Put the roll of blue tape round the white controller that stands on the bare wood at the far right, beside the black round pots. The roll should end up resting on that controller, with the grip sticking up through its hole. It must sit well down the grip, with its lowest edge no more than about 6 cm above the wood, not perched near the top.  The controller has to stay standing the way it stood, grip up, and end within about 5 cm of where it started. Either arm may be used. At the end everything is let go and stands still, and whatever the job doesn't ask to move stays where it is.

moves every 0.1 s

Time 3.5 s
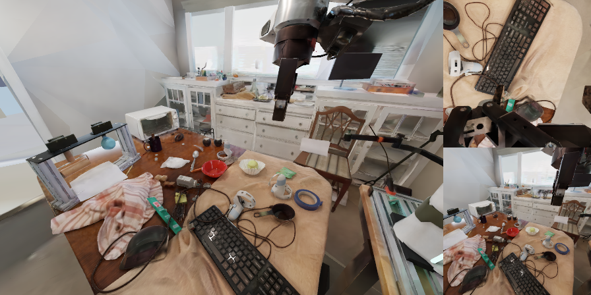C530 R531535330489596475462473411087e654458313

R508510506501499498500
R515520512501498497500
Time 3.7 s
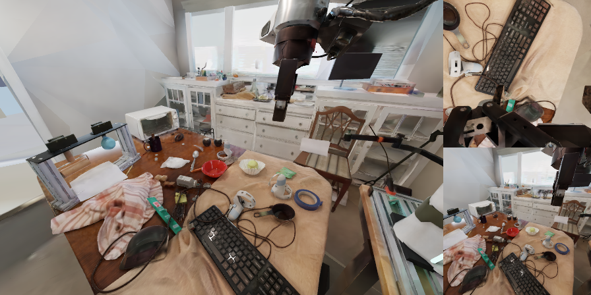C530 R532536330490596475462473411087e654458313

R523530518502497496492
R528535523502497495492
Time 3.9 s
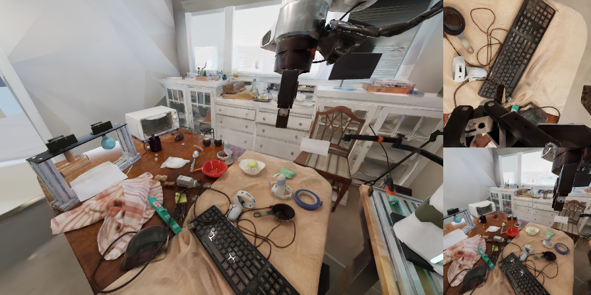C530 R535540332493597476463475411082e654458313

R529537525503497495494
R521527519503497497500
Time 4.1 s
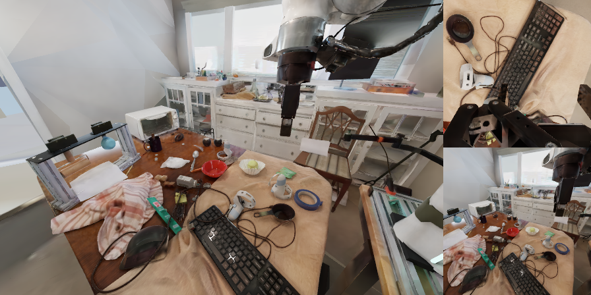C530 R539546335497597476463476410079e654458313

R520526518503497498495
R521528519503497498495
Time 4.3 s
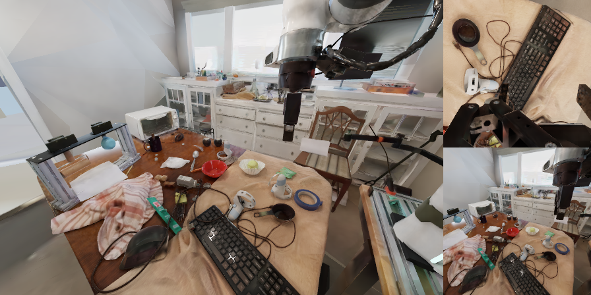C530 R541548337498597476464477410078e654458313

R525532523503497497500
R520525519503497498500
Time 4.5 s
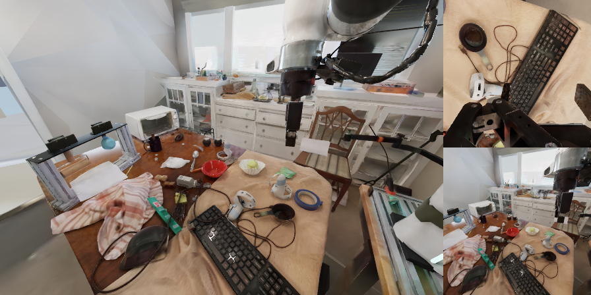C530 R546554340501597477464479409074e654458314

R521526520503497498495
R522528520503497497495
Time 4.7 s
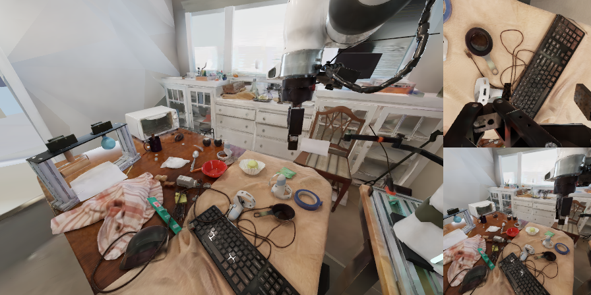C530 R549557342504598478465481408071e654458314

R525533523503497497500
R519527519503497498500
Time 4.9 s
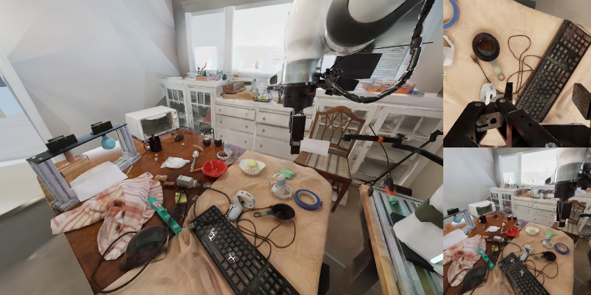C530 R552562345506598479466482408069e653458314

R519528519503497498495
R521530519503497497495
